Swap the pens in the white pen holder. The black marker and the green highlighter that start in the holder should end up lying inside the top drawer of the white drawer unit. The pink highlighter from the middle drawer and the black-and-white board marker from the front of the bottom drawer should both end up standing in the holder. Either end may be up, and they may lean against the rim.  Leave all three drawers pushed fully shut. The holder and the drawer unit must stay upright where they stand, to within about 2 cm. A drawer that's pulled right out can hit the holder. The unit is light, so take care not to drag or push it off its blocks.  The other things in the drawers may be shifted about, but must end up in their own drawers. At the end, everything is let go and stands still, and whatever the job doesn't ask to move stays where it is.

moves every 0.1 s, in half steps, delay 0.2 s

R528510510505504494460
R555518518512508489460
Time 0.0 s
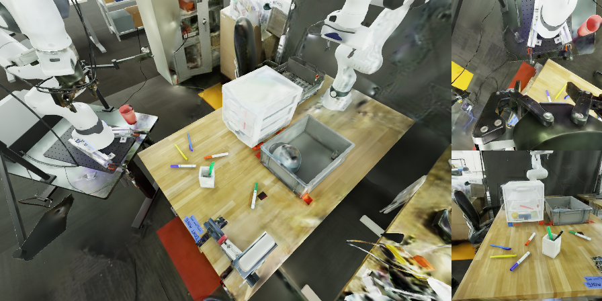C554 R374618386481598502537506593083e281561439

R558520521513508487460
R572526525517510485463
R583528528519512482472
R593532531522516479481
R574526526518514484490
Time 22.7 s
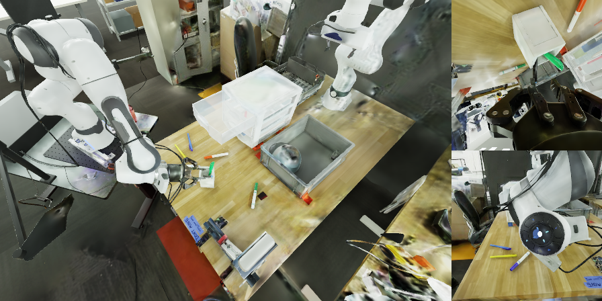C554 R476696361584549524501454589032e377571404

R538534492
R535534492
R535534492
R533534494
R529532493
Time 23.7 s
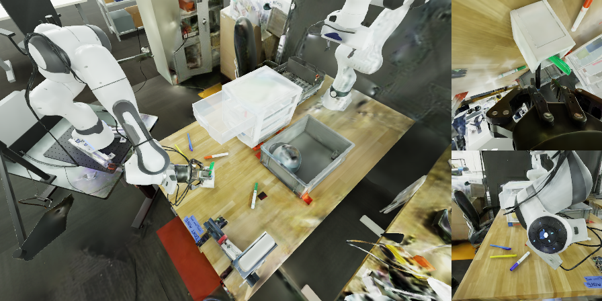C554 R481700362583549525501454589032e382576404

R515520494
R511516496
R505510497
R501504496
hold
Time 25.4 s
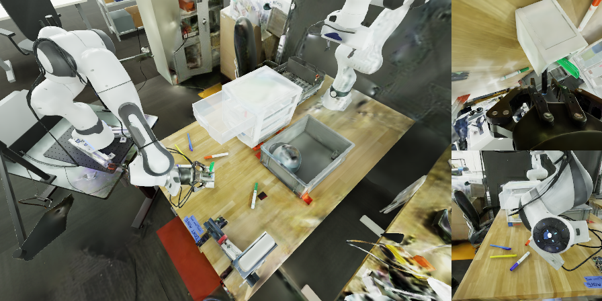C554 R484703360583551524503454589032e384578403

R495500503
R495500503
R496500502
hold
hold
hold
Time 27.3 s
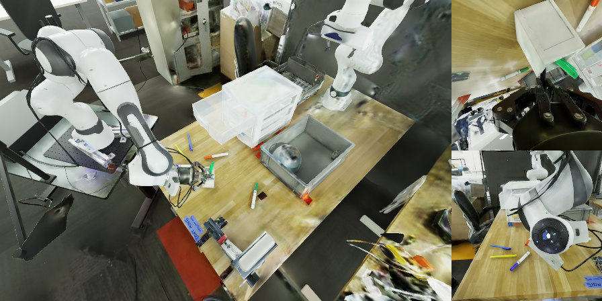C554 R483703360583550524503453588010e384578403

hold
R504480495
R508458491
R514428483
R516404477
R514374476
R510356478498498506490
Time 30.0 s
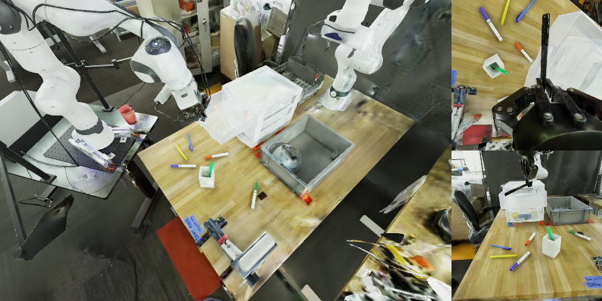C554 R476647402521596519549473583010e351553421

R592508561486514556490
R583544544485512544490
R574574529484510533490
R558582514487506523490
R544588502489506514490
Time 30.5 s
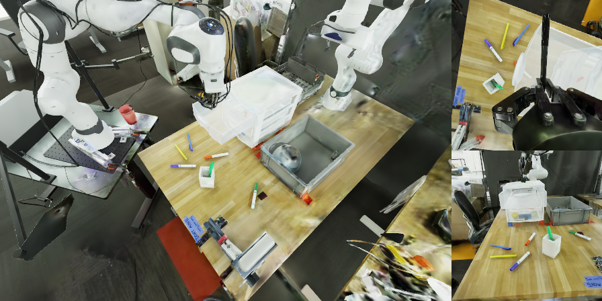C554 R485647416490598518559491580010e372563425

R535580498492504507490
R527572499493504502490
R528546500494504498490
R529540503495504496490
R527538504495504493490
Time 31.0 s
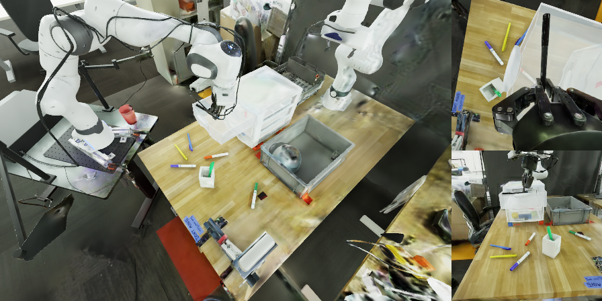C554 R487663416480597515561500580010e383573427

R527538504495504493490
R526538506497502495490
R523534506497502495490
R523532506497502495490
R522528505498502493490
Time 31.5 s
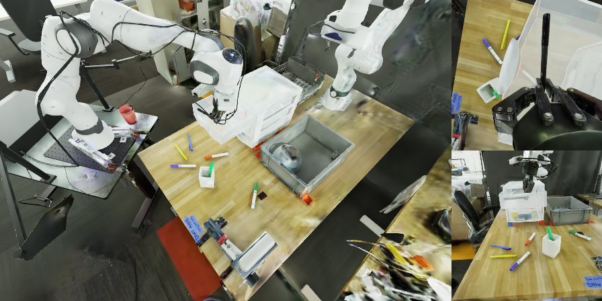C554 R488669416480597514561501579010e385575427

R521528506498502493490
R521528506498502493490
R521526506497502495490
R521520506497502495490
R521514506498502493490
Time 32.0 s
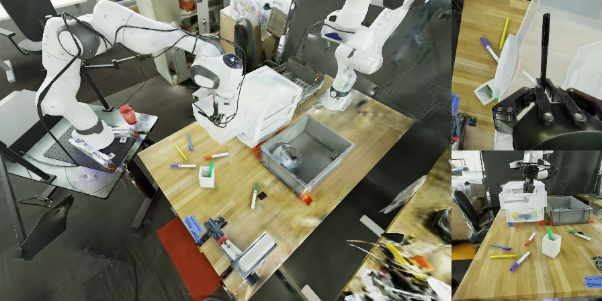C554 R488673416480597514561501579010e386576427

R521510506498502493490
R521508506498502493490
R521508506498502493490
R516508505
R512506504
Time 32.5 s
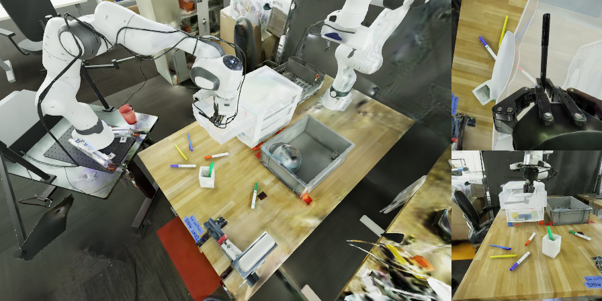C554 R489674416481597514561501579010e386577427

R506504502
hold
hold
hold
hold
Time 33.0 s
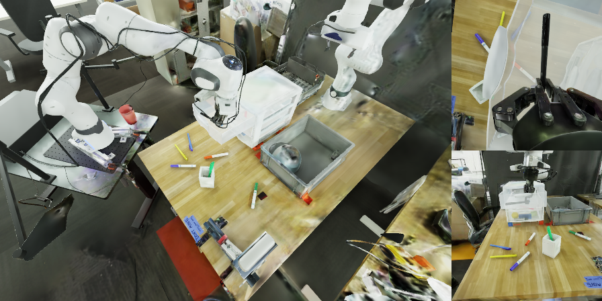C554 R491675417483598513562500579010e387577427

R500498500499500502522
R500498500499500502522
R500498500499500502521
R500498500499498502512
hold
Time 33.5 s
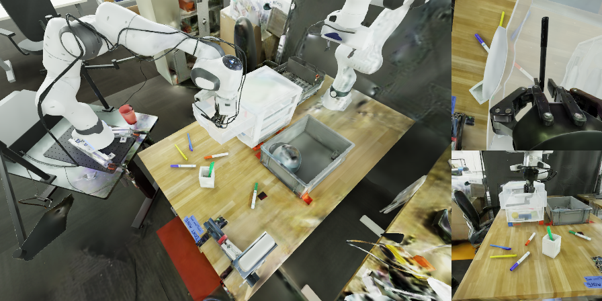C554 R491675417483598513562500578023e387577427

hold
hold
hold
hold
hold
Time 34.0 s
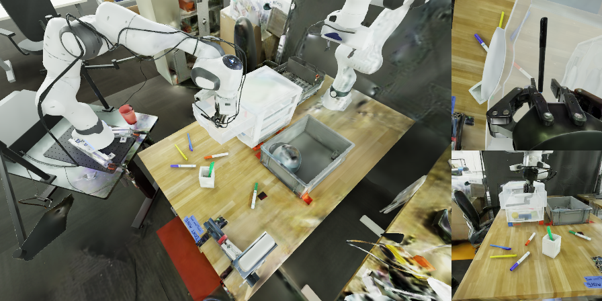C554 R491675417483598513562500578031e387577428

R497500497
R498500496
R498500496
R498500496
R498472496
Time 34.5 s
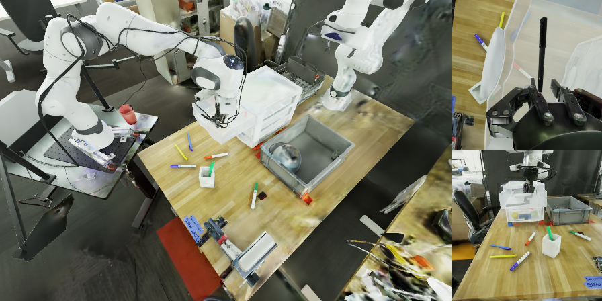C554 R491675417483598513562500579031e387578428

R498442499
R498402499
R498372499
R480366477504512501500
R464372453509524502500
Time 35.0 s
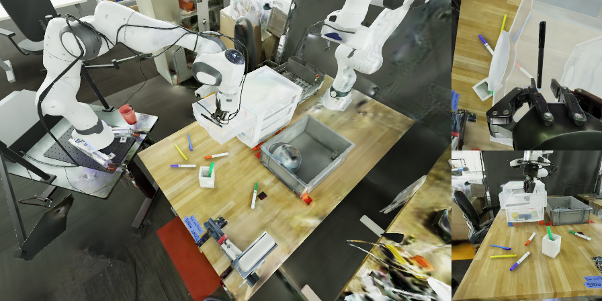C554 R492668417482598513561501579031e386577427

R448414430513532506500
R442450420518538507500
R446480433519536508500
R445498440521538506500
R442502448521540506500
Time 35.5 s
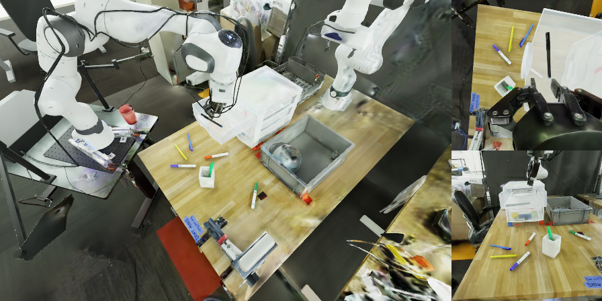C554 R486649405481597518571501571031e382572422

R443498456521538506500
R442498454523542506500
R443498449525544504500
R453500462522538505500
R457512460522542505500
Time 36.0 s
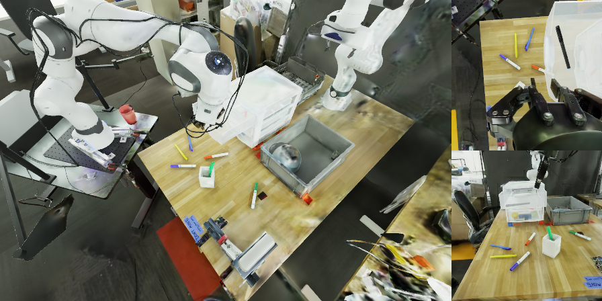C554 R478650390481594530584500554031e380571415

R463522460523546506500
R471538459525552507500
R480552455528554507500
R494570459527556509500
R508584465527554509500
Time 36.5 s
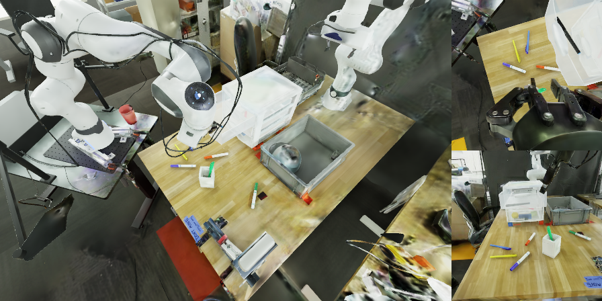C554 R471654378486589544595500531031e379571409

R514568480521542506500
R524572486518540507500
R534574489516542505500
R542568490513540503500
R547576484513542503500
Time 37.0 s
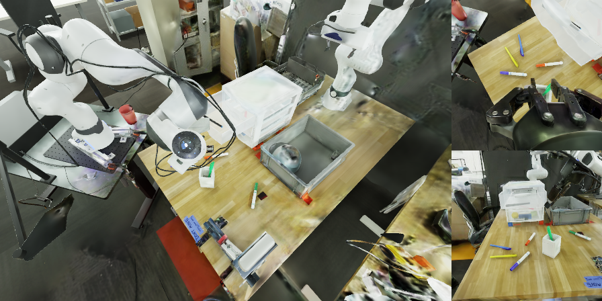C554 R469667372493581558600505505031e382577402

R550582479515542504500
R549576478515542504500
R549582483515540504500
R551586487513540503500
R549578493512536502500
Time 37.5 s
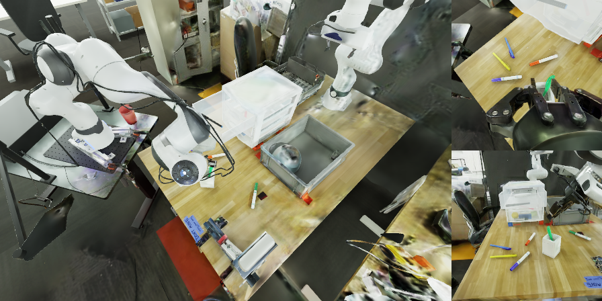C554 R474682369501576565598511485031e387585397

R544574512507528501500
R540562527506522499500
R536550532504518498500
R532540534503514497500
R526534529500512497500
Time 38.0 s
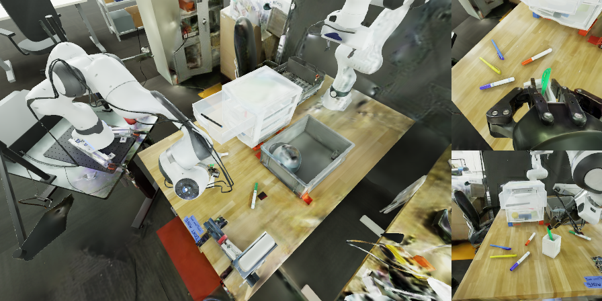C554 R478696371508573568595515474031e390593395

R521528525500512497500
R518522519500512497500
R513518516500514497500
R512518514500514497500
R510516516501514498500
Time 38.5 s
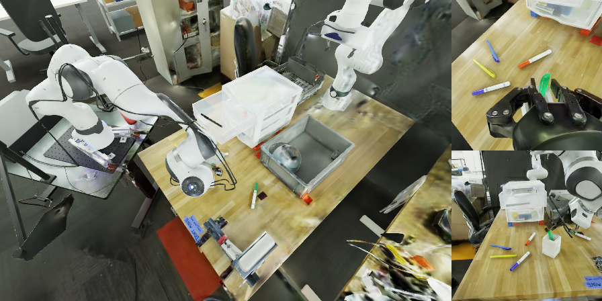C554 R481702376508573568595515473031e392595396

R509518518501512498500
R511518519501512498500
R509516515500512497500
R510512510500512497500
R508508506500512497500
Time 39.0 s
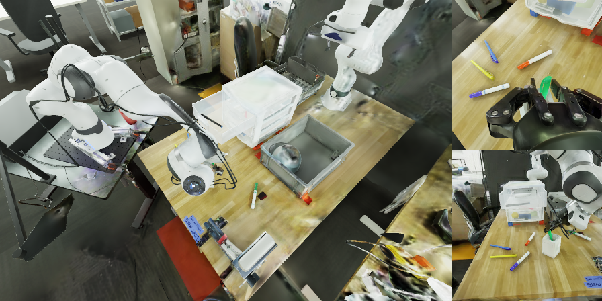C554 R481704378508572568595515473031e393596396

R508506506501512496500
R507504503501512496500
R507504503501512496500
R502502504501510498500
R499498504501506498500
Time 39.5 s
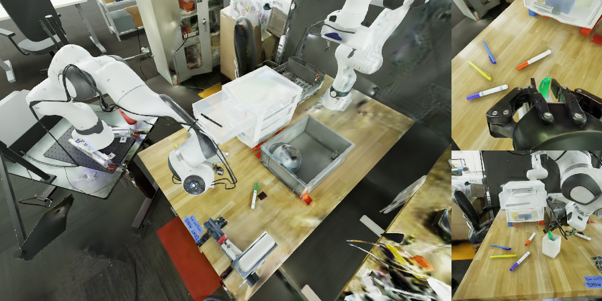C554 R482705379510573568595514471031e393596397

R497492503
R499488502
R498488499
R498492499
hold
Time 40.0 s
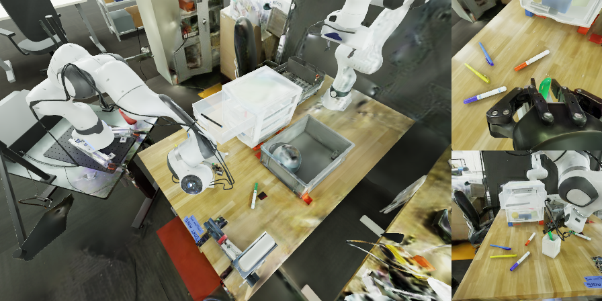C554 R483706379512572568594513468031e393595397

hold
R500506500
R500506500
R501504498
R503504497
R503504497
R503504497
R503504497
R503504497
R503504497
R503504497
R503504497
R503504497
R503502497
hold
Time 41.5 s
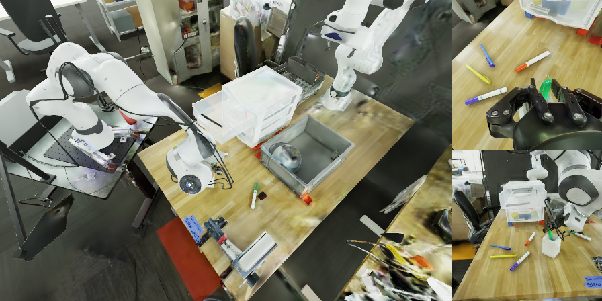C554 R482705380513572568594513468031e392594397

hold
hold
hold
hold
hold
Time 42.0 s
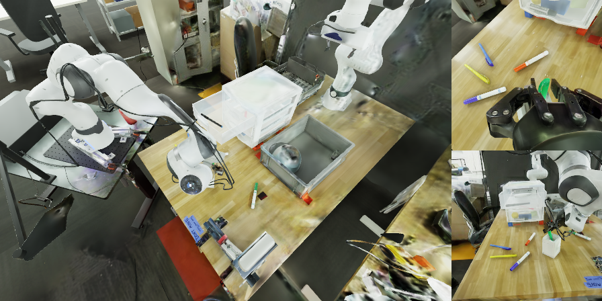C554 R483705379513572568594513468031e392594397

R497500500499500502468
R497500500499500502468
R497500500499500502472
R497500500500500500481
R497500500500500500483
R497500500500500500483
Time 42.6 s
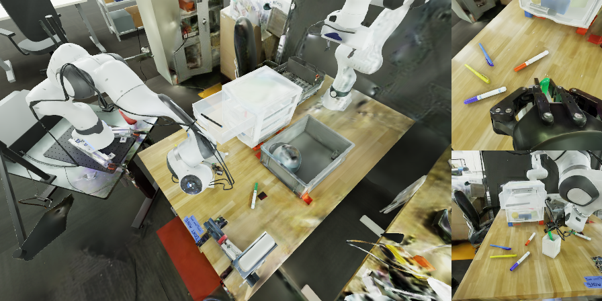C554 R483705379513572568594514468017e392594397

R497500500500500500483
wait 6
R501480506
R504458511
R508430519
R510404526
R511372532
R505348535
R491336527500494500490
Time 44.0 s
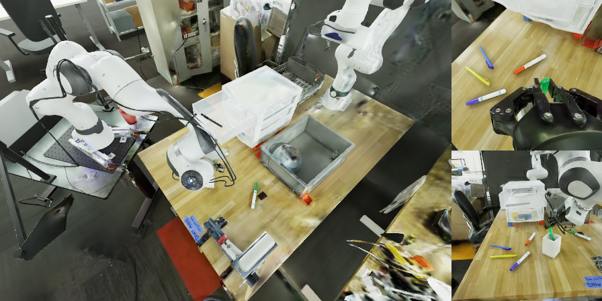C554 R485698380513573567594513468017e391591398

R479332519496490499490
R462352513487480494490
R448374510481472492490
R442398512475464490490
R437416514473458489490
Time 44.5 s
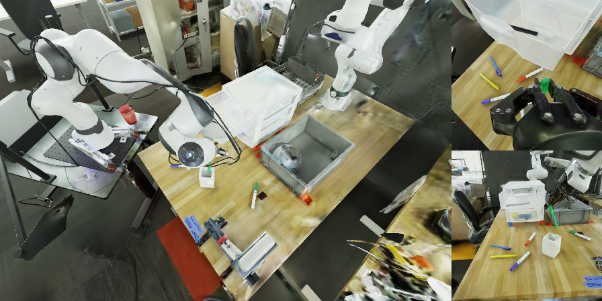C554 R486671381511576564596509473017e384579402

R436426515473456486490
R437430514473456486490
R442432515473456483490
R448434517473456483490
R457440525471454482490
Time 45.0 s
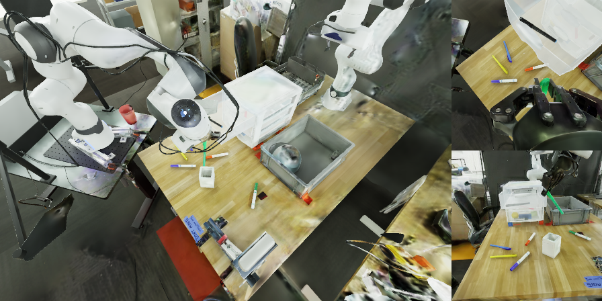C554 R477656381502587549600501495017e375568408

R465446534471454482490
R475456547471454479490
R485462557472454480490
R497474574472454480490
R508482589471454482490
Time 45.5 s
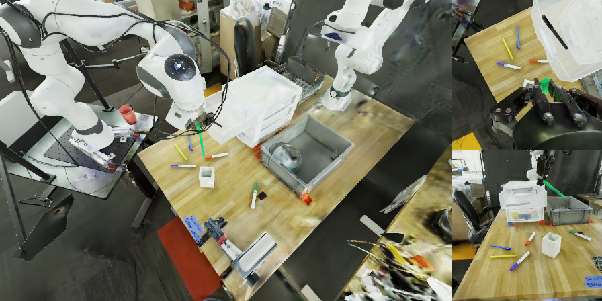C554 R472645384499595531597494522017e366560414

R506490572480466486490
R513496577482468488490
R518500573483470486490
R522502574482472488490
R526502585482470488490
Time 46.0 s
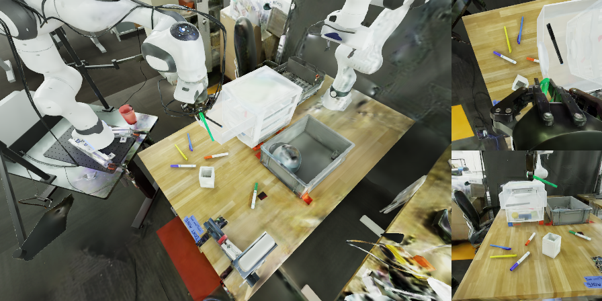C554 R475642397501599515590493544017e359556420

R530502591482468488490
R529500585482472488490
R529500585482472488490
R531500586479472488490
R530502581480474489490
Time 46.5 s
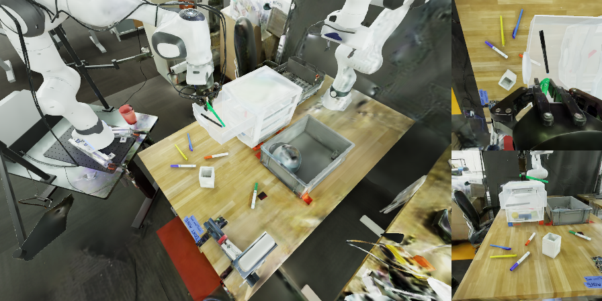C554 R481643412505600503579494561017e359555424

R533514583480474489490
R534528582480474489490
R535536574482476491490
R527560555488482493490
R520580536492488494490
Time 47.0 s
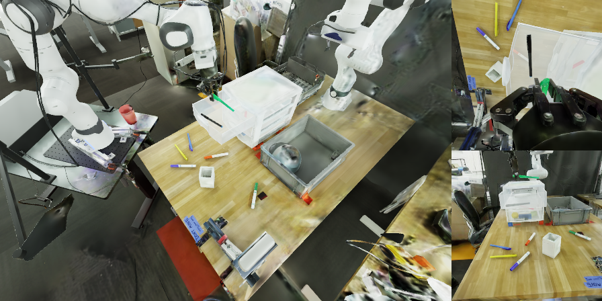C554 R487644427512599491567499574017e360556429

R513582518495492496490
R508588506
R505584507
R503576505
R503552505
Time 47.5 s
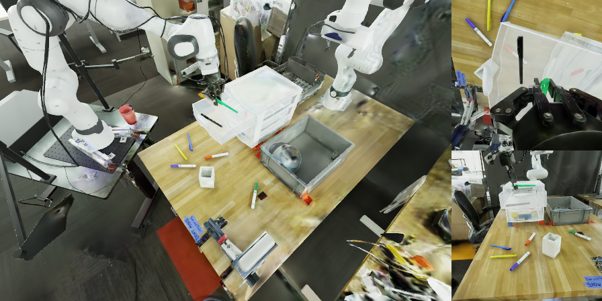C554 R490658433515598487562501578017e364558431

R502544504
R502536504
R502536504
R502532504
R503528503
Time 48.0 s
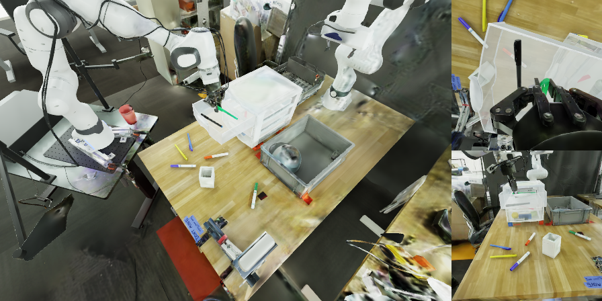C554 R490667433515598486562501579017e367561432

R503526503
R503524503
R503524503
R502524501
R502520501
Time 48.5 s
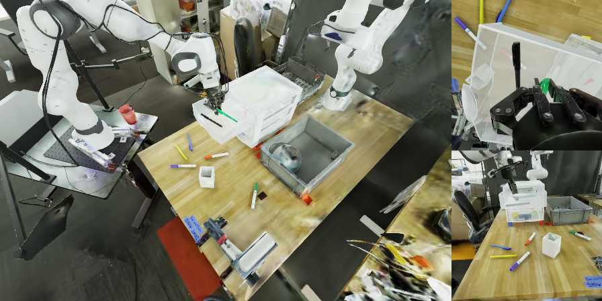C554 R490672433515598486562501579017e369562433

R502516501
R503510503
R504506501
R504504501
R504504501
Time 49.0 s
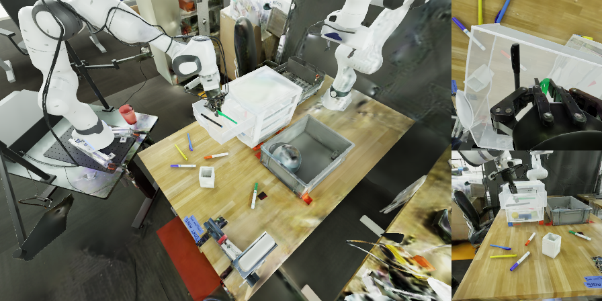C554 R489674433515598486562501579017e370562433

R503504500
R502504501
hold
hold
hold
hold
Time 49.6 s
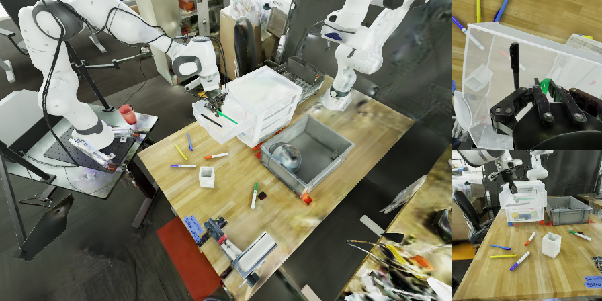C554 R490675433516598487562501579017e370562433

hold
hold
R500498500500500500517
R500498500500500500517
R500498500500500500517
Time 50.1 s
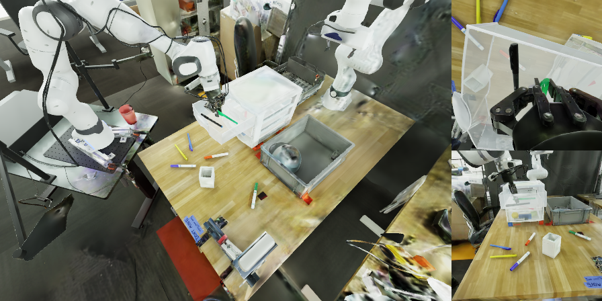C554 R490675434516598487562501579017e370563433

R500498500500500500509
hold
hold
hold
hold
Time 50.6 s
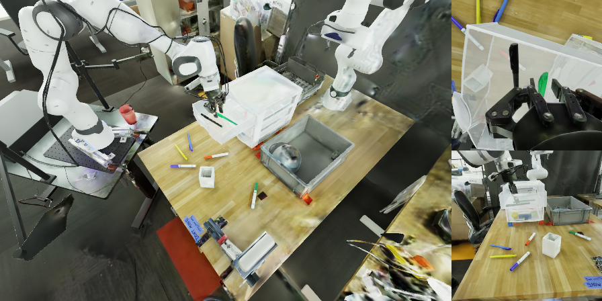C554 R490675434516598487562501579034e370563433

hold
hold
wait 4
R500472500
R500444500
R498406499
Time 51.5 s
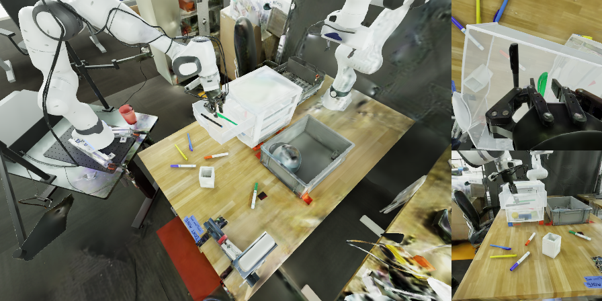C554 R490675434516598487562500579034e370562433

R494380498
R474370481503500503500
R457372468507500501500
R435414450513498497500
R418454439517498495500
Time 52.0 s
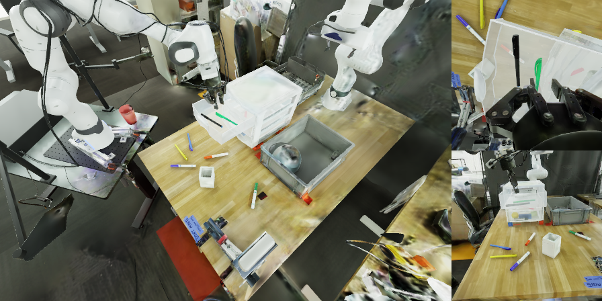C554 R491658433519597487563498578034e364558431

R404488438519498495500
R425506460517496495500
R425512463520496491500
R428514462527496486500
R427514457528496484500
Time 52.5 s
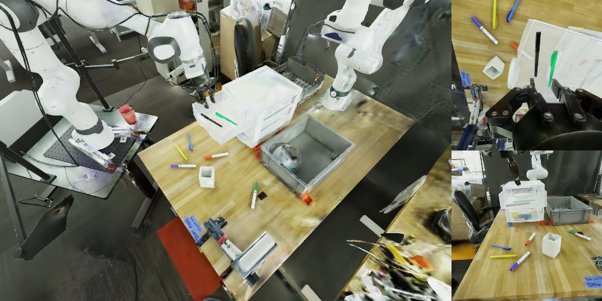C554 R481648421523597492564491576034e350552425

R428518449533498478500
R431520452538500472500
R439528461542500470500
R446532465542500467500
R460536473542500467500
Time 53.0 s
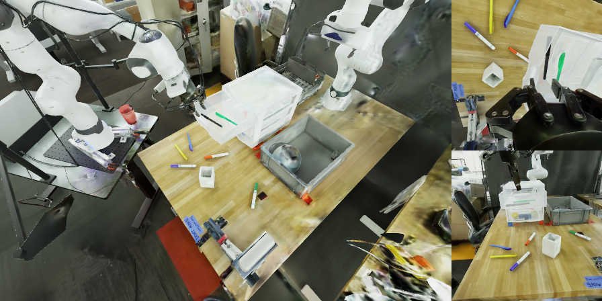C554 R471652412535593510562469572034e339549421

R471536482542502464500
R482536488542502464500
R489536488539502465500
R496538489539502465500
R500538490539500465500
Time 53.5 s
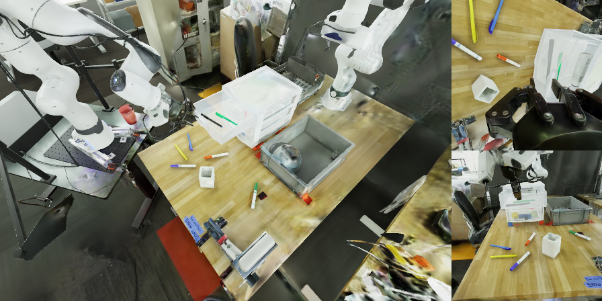C554 R463660406555576535554436555034e336549418

R506538487540500463500
R508538483540502463500
R514538480539504462500
R518538478537506463500
R542530495528506469500
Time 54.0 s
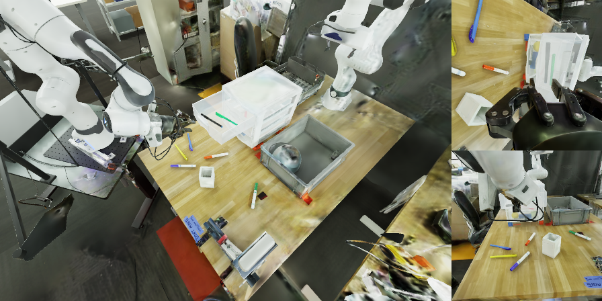C554 R461666406566555551542416536034e343550417

R564522513517504475500
R581510527507502482500
R592500536502502488500
R597494539498502490500
R597494539498502490500
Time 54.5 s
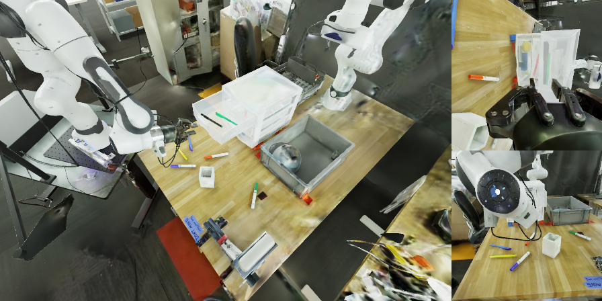C554 R465672408573537557531407520034e356554417

R598498541497504495500
R604502543497504495500
R604504543497504497500
R606504547
R608504548498506499500
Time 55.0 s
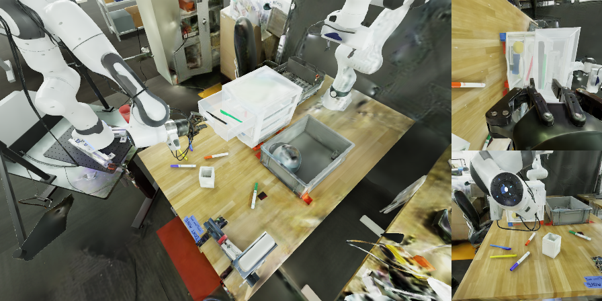C554 R478671418574534558528406520034e363557421

R604504546497506497500
R606504547497506497500
R601504543498506499500
R597504539498506499500
R578504524498506499500
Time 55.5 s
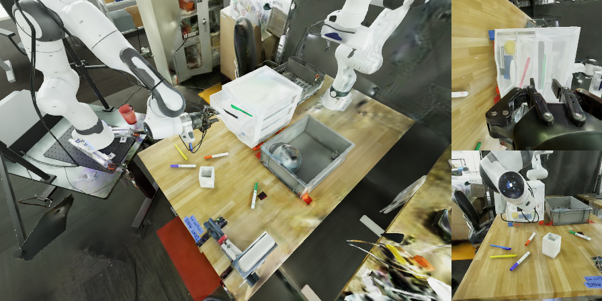C554 R492671428573535559528406521034e369561425

R569504520498506499500
R563504515498506499500
R558502514498506499500
R552502511500506497500
R550502512498506496500
